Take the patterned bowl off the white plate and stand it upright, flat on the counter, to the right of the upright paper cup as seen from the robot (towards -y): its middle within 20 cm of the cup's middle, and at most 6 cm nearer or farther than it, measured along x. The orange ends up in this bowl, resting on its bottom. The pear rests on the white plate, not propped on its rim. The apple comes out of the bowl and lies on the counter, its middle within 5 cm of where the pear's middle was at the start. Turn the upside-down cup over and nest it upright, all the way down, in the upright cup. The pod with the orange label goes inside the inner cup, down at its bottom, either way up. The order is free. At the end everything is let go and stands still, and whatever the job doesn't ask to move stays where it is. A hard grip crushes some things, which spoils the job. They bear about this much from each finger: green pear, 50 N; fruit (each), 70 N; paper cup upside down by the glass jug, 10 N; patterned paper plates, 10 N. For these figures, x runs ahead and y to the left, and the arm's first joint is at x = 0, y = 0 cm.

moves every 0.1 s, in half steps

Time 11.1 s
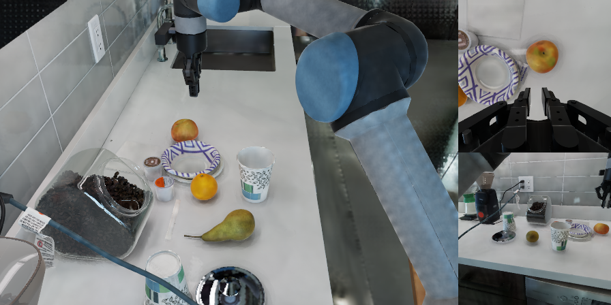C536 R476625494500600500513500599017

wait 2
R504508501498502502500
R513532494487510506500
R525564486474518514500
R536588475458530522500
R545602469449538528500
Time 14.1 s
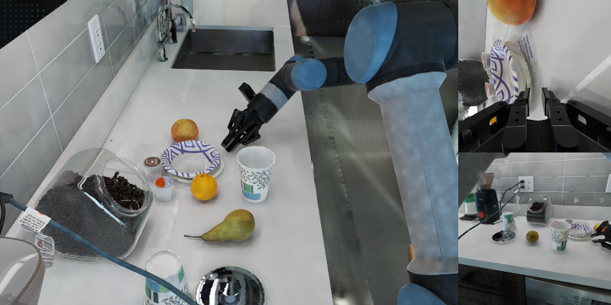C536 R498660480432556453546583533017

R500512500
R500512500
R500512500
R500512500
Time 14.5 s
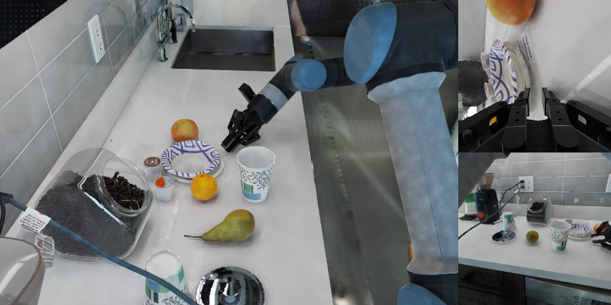C536 R498660480432556453546583533017

R500514500
R500514500
R500514498
R500512498
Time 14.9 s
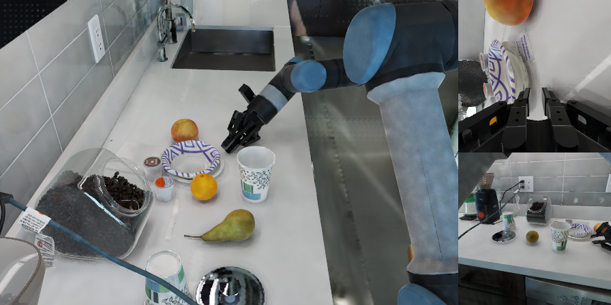C536 R498661480432557453546582533017

R500514498
R500514500
R500514500
R500512500
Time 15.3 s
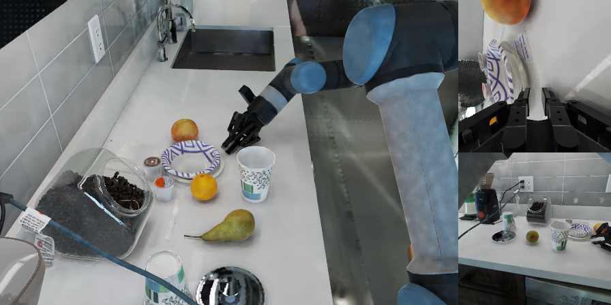C536 R498662480432557453546583533017

R500510500
R500510500
R500500500
R500500500
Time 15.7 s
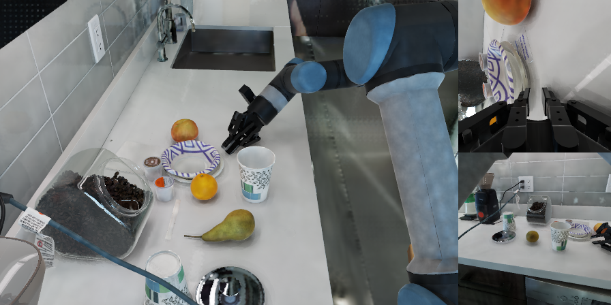C536 R498661480432556453546583533017

hold
hold
hold
R499482496
R497464493
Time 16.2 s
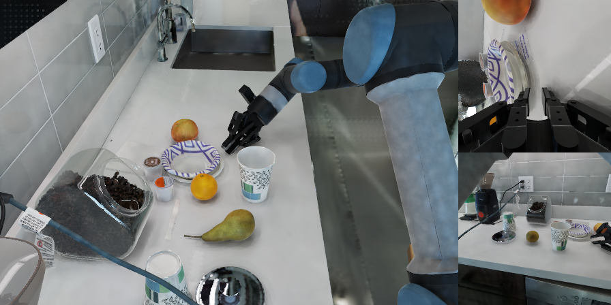C536 R498660480432556453546583532017

R491454491
R485458490
R487472492
R492484497
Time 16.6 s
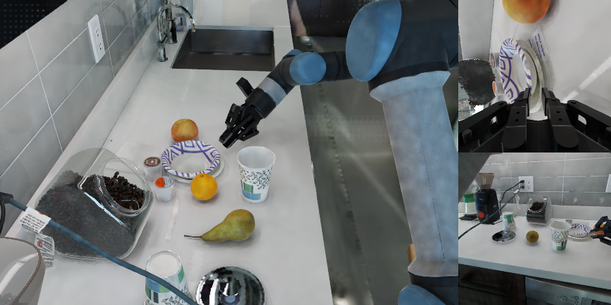C536 R496655478433556452546583532017

R498492500
R498494500
R498494500
hold
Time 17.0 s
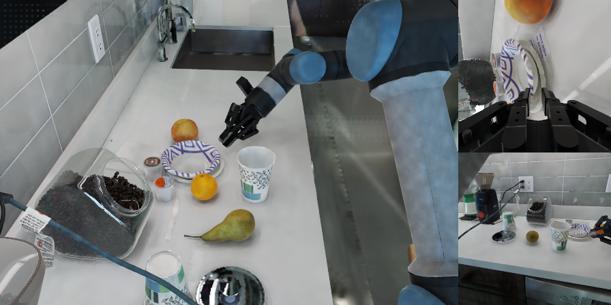C536 R496654478432556452546583532017

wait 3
R480508487
R443520461
R427526448
R451520464
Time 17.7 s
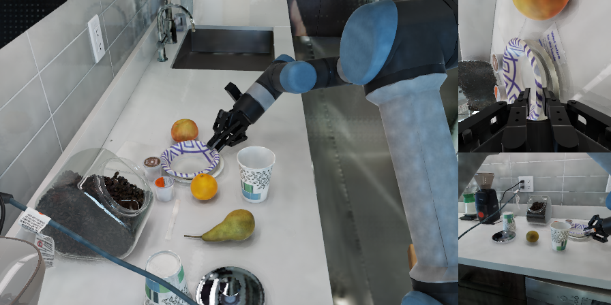C536 R487656472432556453546583533017

R486510488
R502508498
R502508498
R502508498
R502508498
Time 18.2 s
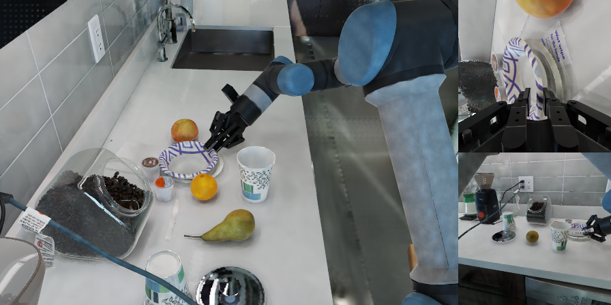C536 R486657471432556453546583533017

R502506500
R502504500
hold
R500502500
R498500498
R496498497
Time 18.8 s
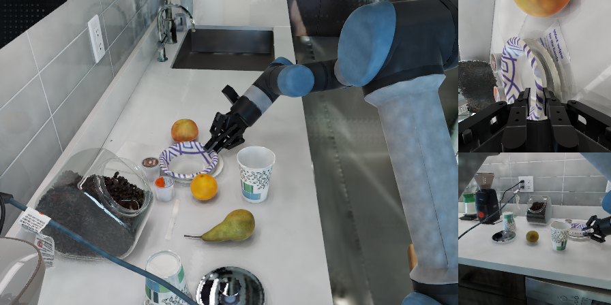C536 R486657471432556453546583532017

R496498497
R496496499
R498496500
R498496500
R498496500
R498496500
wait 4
R498498500500500500493
R498498500500500500493
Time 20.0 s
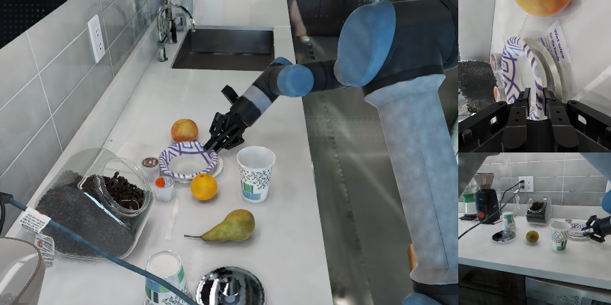C536 R486657471432556452546583532013

R500498500500500500493
hold
hold
hold
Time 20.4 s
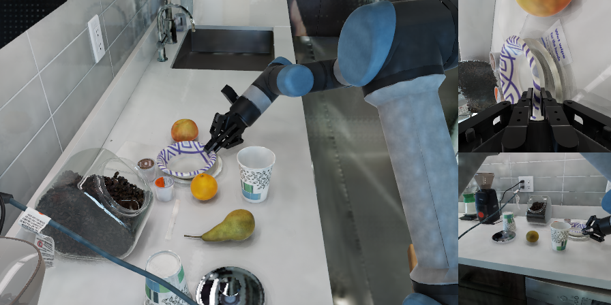C536 R486657471432556452546583532010

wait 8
R508472503
R515444506
R541412508
R563402510
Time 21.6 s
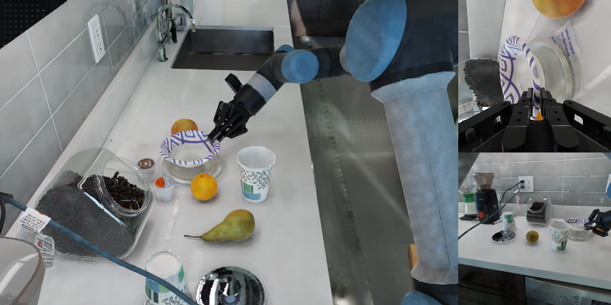C536 R490646472432556452546583532010

R550432506
R522470503
hold
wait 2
R527512508500504500500
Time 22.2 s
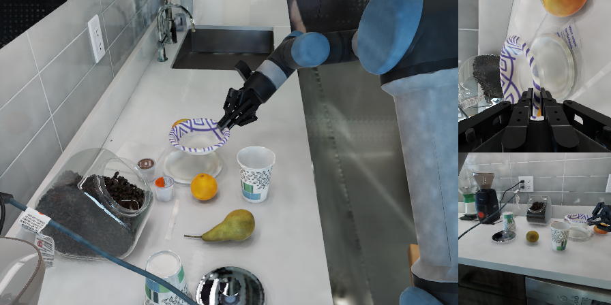C536 R495640472432556453546583532010

R593536525500514500500
R675562535500528500500
R723576527500536500500
R713572509500536500500
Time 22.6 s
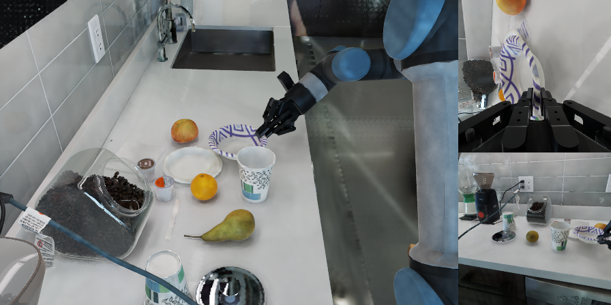C536 R524651477425556464551583524010

R649550495500526500500
R572524495500512500500
R519506497
hold
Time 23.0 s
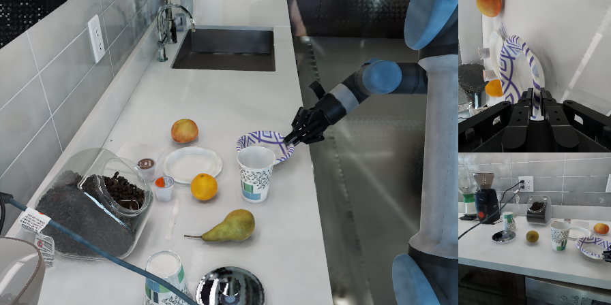C536 R538655477423556471553583520010

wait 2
R500506498
R500512498
R500514500
R500514500
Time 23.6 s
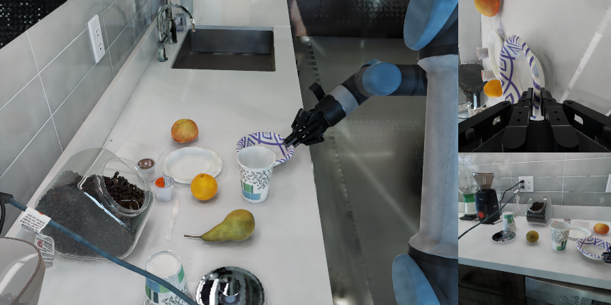C536 R538656477423556471553583520010

R500508500
R500506498
R500504498500500500516
R500504498500500500516
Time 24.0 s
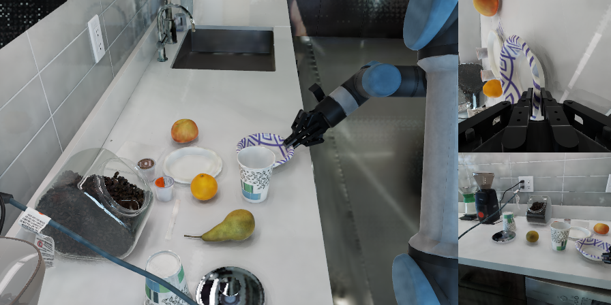C536 R538657477423556471553583520016

R500504500500500500516
hold
hold
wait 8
R519484507
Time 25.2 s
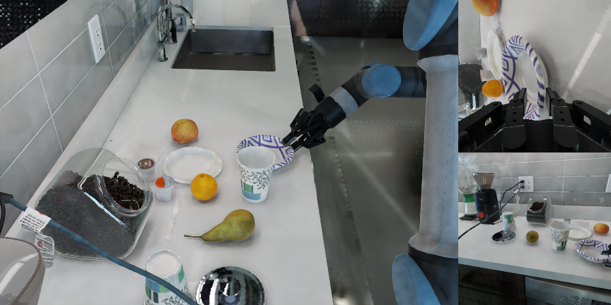C536 R538657477423556471553583520026

R540470514
R533450509503500494500
R512442498506498487500
R470432475512496476540
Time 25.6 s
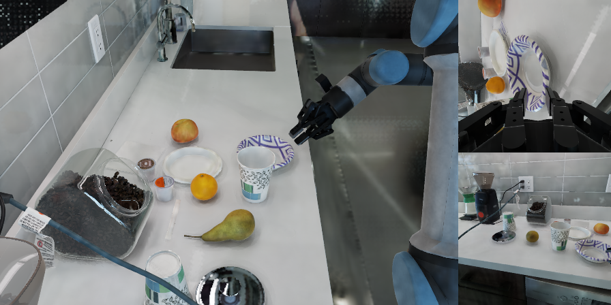C536 R543650477426561471557580522026

R443430463517494468540
R423426451520494465540
R423426451518494464539
R421426447518494464527
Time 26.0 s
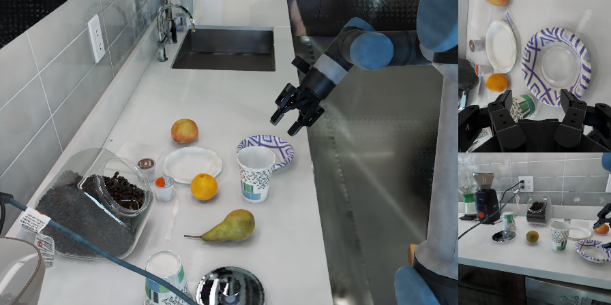C536 R530638469442578476571563532069

R421428449518492464515
R423426449520492465500
R423424451518494464500
R423422449520494465500
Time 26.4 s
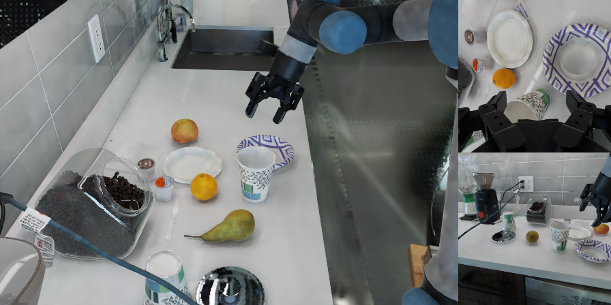C536 R517626460462591483581541541078

R421422451518494464500
R450448468514496478500
R476472484505498491500
R498494498
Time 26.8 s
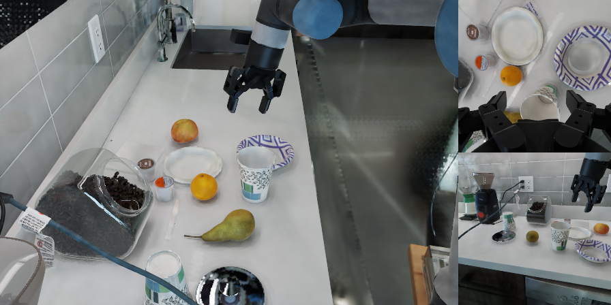C536 R509619455475596488585528545078

R498492498
R498494500
R498494500
R498496500
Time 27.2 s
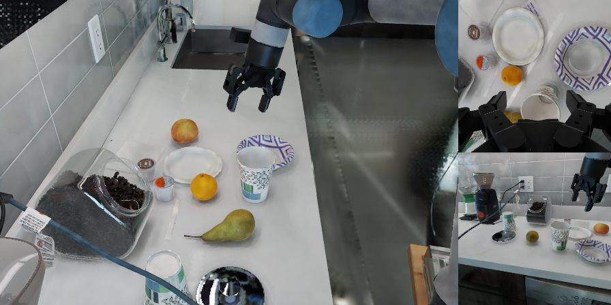C536 R509618455475596488585528545078

hold
hold
R485518492501500494500
R445564473505498483500
R399620446511494469500
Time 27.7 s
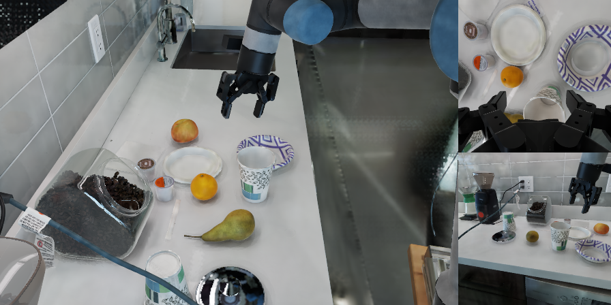C536 R503624453481598490586522546078

R371658421516492464500
R378654412517492466500
R414614430514496476500
R459558463508498487500
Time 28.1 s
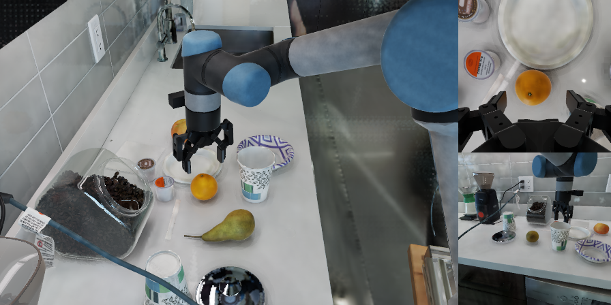C536 R484647439499600499586501551078

R489520490
R500506500
R500506500
R500506500
R500504500
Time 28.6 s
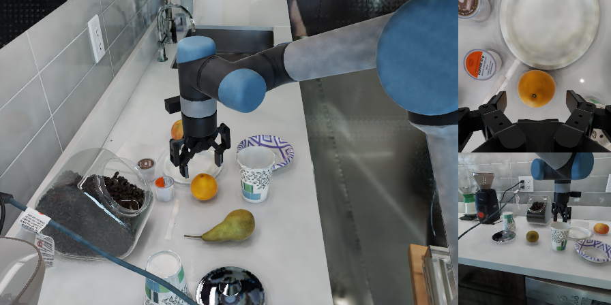C536 R483649439500600500586500551078

hold
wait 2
R502512500
R502524500
R502534500
